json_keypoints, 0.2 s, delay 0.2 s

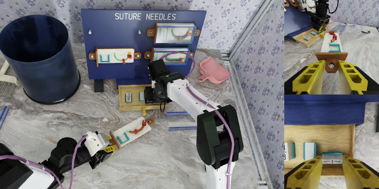R 462 -156 32, 31 2 -95, 8 -100 0, 41. L 260 23 57, 48 -81 -33, -86 -51 1, 28. Camera -1 2 841, 51 -11 -85, -4 -99 11
{"right": {"points": [424.5, -159.2, 146.0, 459.3, -126.0, 31.9, 464.0, -187.0, 32.0]}, "left": {"points": [202.3, 120.3, 96.6, 239.6, 10.7, 56.9, 280.7, 35.4, 56.4]}}

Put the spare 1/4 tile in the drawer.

{"right": {"points": [425.0, -159.3, 148.8, 458.0, -118.7, 34.3, 464.3, -194.7, 34.6]}, "left": {"points": [189.6, 106.2, 106.0, 236.1, 2.3, 64.4, 264.9, 20.7, 64.6]}}
